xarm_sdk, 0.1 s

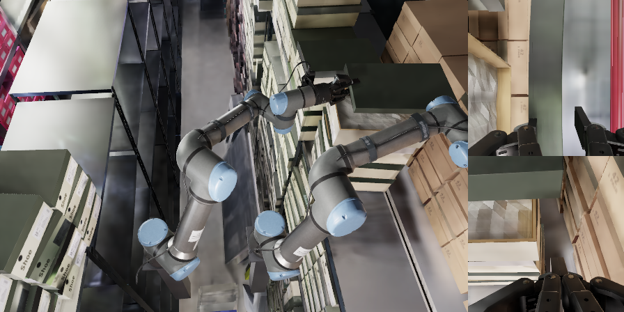R 146 -865 528, 64 -9 -77, -14 -99 0, 1. L 362 -563 577, 21 -98 3, 1 3 100, 37. Camera -521 -47 1449, 57 -4 -82, -8 -100 0
right.set_servo_cartesian([145.5, -865.3, 528.1, -180.0, -40.0, -7.9])
right.set_gripper_position(8)
left.set_servo_cartesian([362.4, -563.2, 576.8, 88.3, 0.9, 11.9])
left.set_gripper_position(361)

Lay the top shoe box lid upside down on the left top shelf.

right.set_servo_cartesian([145.5, -865.2, 528.1, -180.0, -40.0, -7.9])
right.set_gripper_position(4)
left.set_servo_cartesian([374.1, -540.5, 580.2, 87.3, -3.0, 15.3])
left.set_gripper_position(4)
